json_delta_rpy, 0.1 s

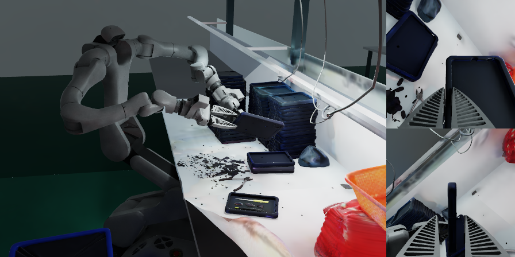R 608 -86 286, 82 48 -31, 21 -76 -62, 49. L 658 3 214, 69 -28 -67, 53 -44 73, 13. Camera 1001 -1668 841, -32 88 -34, 94 34 0

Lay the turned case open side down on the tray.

{"right": {"position": {"x": 1.7, "y": 0.9, "z": -1.1}, "grip": 0.42}, "left": {"grip": 0.00}}
